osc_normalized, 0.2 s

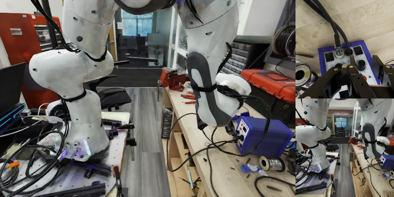R 625 27 70, 62 6 -78, 21 95 24, 33. Camera 209 -477 480, 4 89 -45, 100 -4 3

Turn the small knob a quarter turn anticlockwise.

[0.017, -0.002, -0.003, 0.000, 0.003, -0.004, 0.25]
